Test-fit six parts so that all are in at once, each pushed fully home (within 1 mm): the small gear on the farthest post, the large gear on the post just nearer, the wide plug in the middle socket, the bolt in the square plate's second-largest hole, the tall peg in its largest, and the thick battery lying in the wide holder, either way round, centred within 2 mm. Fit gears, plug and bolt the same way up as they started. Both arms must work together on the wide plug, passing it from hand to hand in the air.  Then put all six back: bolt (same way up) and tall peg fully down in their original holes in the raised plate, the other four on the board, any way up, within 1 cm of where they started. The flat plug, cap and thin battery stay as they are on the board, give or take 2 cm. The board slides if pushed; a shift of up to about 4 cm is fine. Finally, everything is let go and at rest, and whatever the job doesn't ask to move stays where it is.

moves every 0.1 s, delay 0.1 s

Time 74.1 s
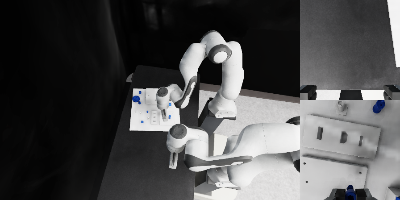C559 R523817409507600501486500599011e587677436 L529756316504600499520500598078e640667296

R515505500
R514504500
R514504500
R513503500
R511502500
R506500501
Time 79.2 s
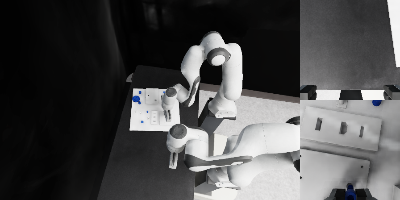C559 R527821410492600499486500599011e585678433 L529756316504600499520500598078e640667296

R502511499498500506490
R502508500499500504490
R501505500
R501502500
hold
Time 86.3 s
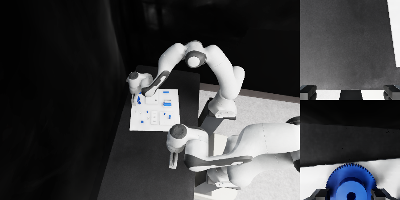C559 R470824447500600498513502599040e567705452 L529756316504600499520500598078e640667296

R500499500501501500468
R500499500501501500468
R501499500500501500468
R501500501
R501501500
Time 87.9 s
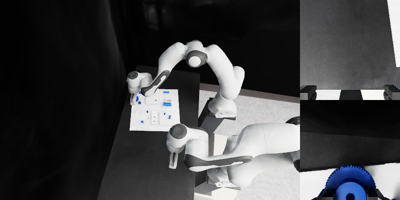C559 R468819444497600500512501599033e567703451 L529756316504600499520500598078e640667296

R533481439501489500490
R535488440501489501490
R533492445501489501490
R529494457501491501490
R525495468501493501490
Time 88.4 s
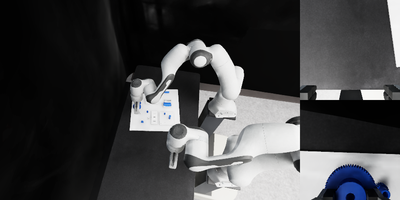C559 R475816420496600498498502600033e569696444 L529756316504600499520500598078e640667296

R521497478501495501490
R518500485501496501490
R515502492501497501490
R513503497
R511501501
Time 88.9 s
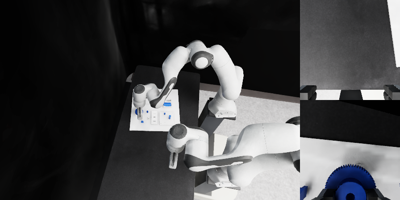C559 R478817413495600498493501600033e569696442 L529756316504600499520500598078e640667296

R509500502
R508499502
R508498501
R508498501
R508498501
R507497501
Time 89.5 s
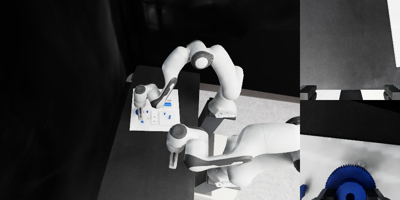C559 R479818413494600498493501600033e569695442 L529756316504600499520500598078e640667296

R506496502
R504495502
R502494502
R501496501
R501498500
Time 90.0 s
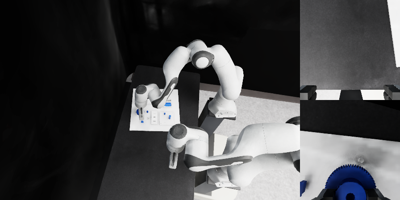C559 R480818413494600499492501600033e570694441 L529756316504600499520500598078e640667296

hold
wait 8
R498503500
R498506500
R498506500
R498507500
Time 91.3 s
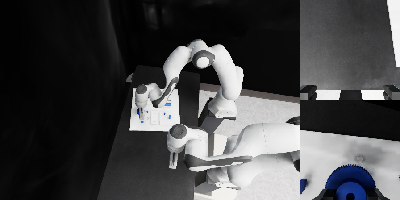C559 R481817413494600499492500600033e570694441 L529756316504600499520500598078e640667296

R498507499
R498506499
R498506498
R498506498
R498506499
R497506499
R497506500
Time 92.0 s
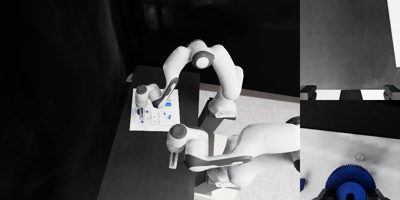C559 R481819413495600499492500600033e570694441 L529756316504600499520500598078e640667296

R497505500
R496504500
R496505500
R496505500
R496505500
R496505500
R496505500
R496505500
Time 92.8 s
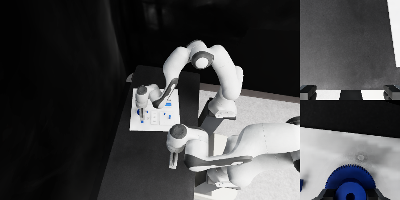C559 R481820413494600499492500600033e569695441 L529756316504600499520500598078e640667296

R497505500
R498502500
R498498500
R498494500
R498493500
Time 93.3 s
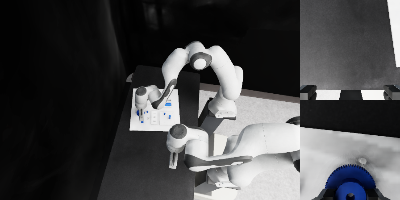C559 R480823413495600499493501600033e568697441 L529756316504600499520500598078e640667296

R499494500
R499494500
R500494500
R500494500
R501496500500500499490
R501498500500500498490
R501499500501500497490
R501501500501500496490
R501503500500500496490
R501505500500500495490
R501507500499501496490
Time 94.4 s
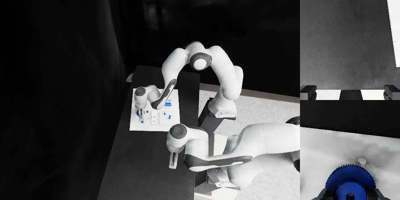C559 R480822413497600500492500600033e568697441 L529756316504600499520500598078e640667296

R501509500499501497490
R501509500498501497490
R501509500498501497490
R501509500498501497490
R501508500498501497490
R501508500498501498490
R501507500
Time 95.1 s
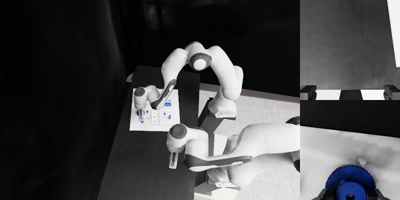C559 R480823413498600501492499600033e567698441 L529756316504600499520500598078e640667296

R501505499
R501502500
R501502500
R501502500
R501502500
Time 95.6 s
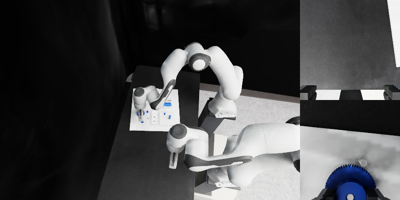C559 R480824413499600500494500600033e566699441 L529756316504600499520500598078e640667296

R501502500
R501501500
R501501500
R501501500
R501501500
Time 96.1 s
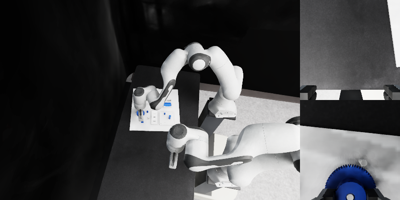C559 R480824413499600499493501600033e566699441 L529756316504600499520500598078e640667296

R501501500
R501500500500500499517
R500498500500500500517
R500497500500500500517
R499494500
R499488499
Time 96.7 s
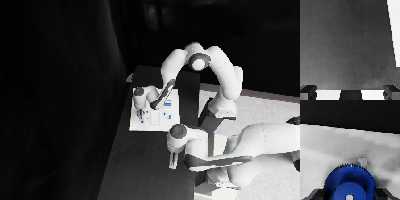C559 R480825414500600499493501600049e566699442 L529756316504600499520500598078e640667296

R499483498
R499473499
R499464502
R499461517502503500500
R500461531503505500500
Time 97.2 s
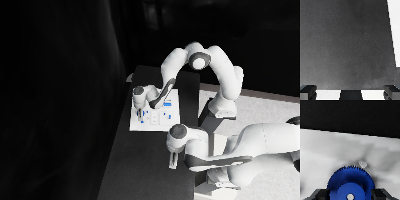C559 R479822414500600497493503600047e567699443 L529756316504600499520500598078e640667296

R500468545503508500500
R500476552503509500500
R501483548503508500483
R501488541503507499483
R501492530503506499494
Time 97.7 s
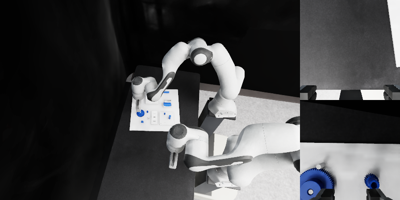C559 R477817430499600497503503600029e571696448 L529756316504600499520500598078e640667296

R500496521503505500509
R500499510503503500500
R499502503
hold
R497497498
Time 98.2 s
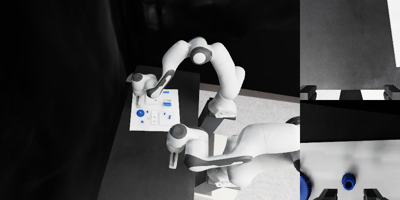C559 R478819438501600498507502600030e571697451 L529756316504600499520500598078e640667296

R496494498
R496493499
R496492499503501502500
R496492499
R497493499
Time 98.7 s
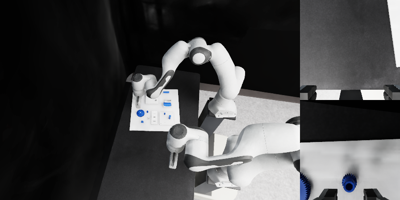C559 R478819437501600498507502600030e571697451 L529756316504600499520500598078e640667296

R499493499
R501494500
R503494502
R503495503
R504497503
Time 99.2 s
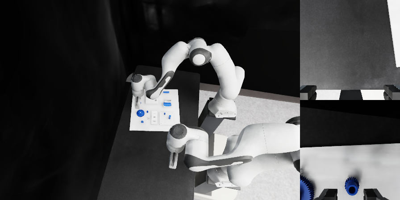C559 R476818437499600500509501600030e570697449 L529756316504600499520500598078e640667296

R505499501
R506501500
R505501499
R504500500
R502500500
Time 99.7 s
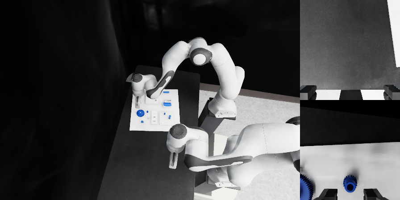C559 R477818437499600500509500600030e571696449 L529756316504600499520500598078e640667296

hold
hold
hold
hold
R499506501
R498511501
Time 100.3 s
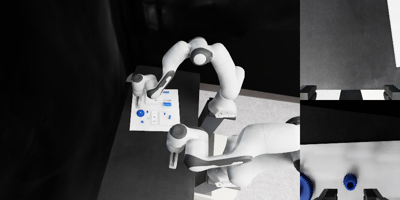C559 R478818437500600501508499600030e571696449 L529756316504600499520500598078e640667296

R498516500
R497521500
R496522498
R495522497
R494518496
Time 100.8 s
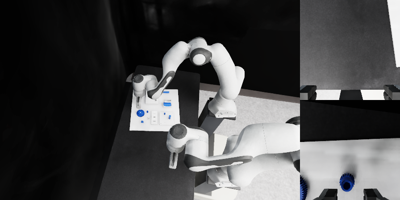C559 R479820438499600501508499600030e571697449 L529756316504600499520500598078e640667296

R493514496
R493511497
R492509497
R492508498
R492507499
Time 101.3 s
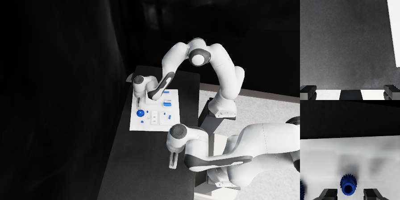C559 R479823437499600501508499600030e569699449 L529756316504600499520500598078e640667296

R494505500
R496502501
hold
hold
R501498500500499499471
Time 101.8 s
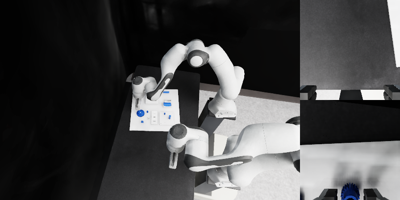C559 R477825437499600500509500600030e568701450 L529756316504600499520500598078e640667296

R502498500500499499471
R502498500500499499486
R503498500500499499486
R503498500500499499486
R502499500
R502500500
R502500500
hold
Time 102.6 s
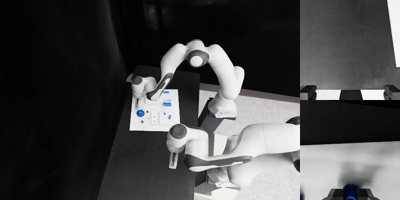C559 R477825437499600500508500600015e568701450 L529756316504600499520500598078e640667296

hold
hold
hold
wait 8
R501495500
R501491500
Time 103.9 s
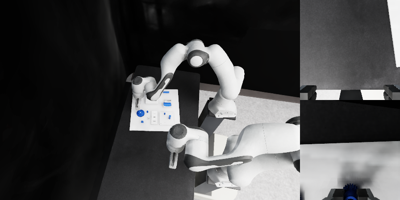C559 R477825437500600500508500600014e568700450 L529756316504600499520500598078e640667296

R500480497
R498469495
R493464483500500502490
R490464472500500503490
R488474461499500504490
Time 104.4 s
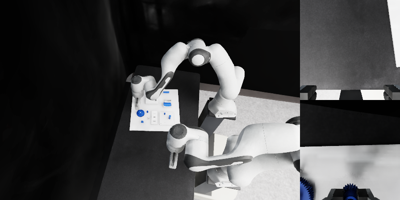C559 R476819435500600501506499600014e569698449 L529756316504600499520500598078e640667296

R487485455499501504490
R488495458500502503490
R487500464500503503490
R486505474500503503490
R485510483500503503490
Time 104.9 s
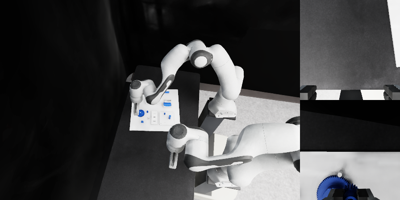C559 R473814419497600500504500600014e569696444 L529756316504600499520500598078e640667296

R486513492500503503490
R487516497500503503490
R487514499500503503490
R487511499500503503490
R487507498500503504490
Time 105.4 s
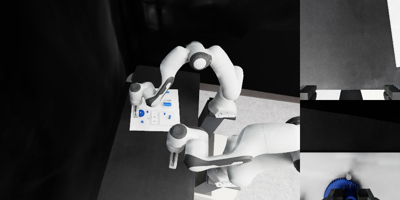C559 R473816417498600500504500600014e567698442 L529756316504600499520500598078e640667296

R487505497500502504490
R488504497500502504490
R488504498500502503490
R490504498500502503490
R493504499
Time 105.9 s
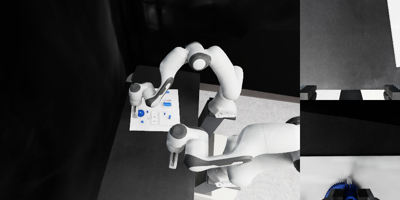C559 R471817417495600500505500600014e567699442 L529756316504600499520500598078e640667296

R496503499
hold
hold
R500498501
R501498501
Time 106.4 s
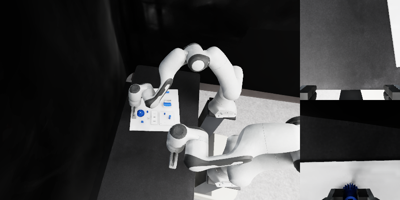C559 R469818416494600500506500600014e566700441 L529756316504600499520500598078e640667296

R501498501
R502498501
R502498501
R502499501
R502499501
R502499501
R503501501
R504503501
R504504501
R504505501
R504504500
R504504499
R504504499
R504504499
R503505499
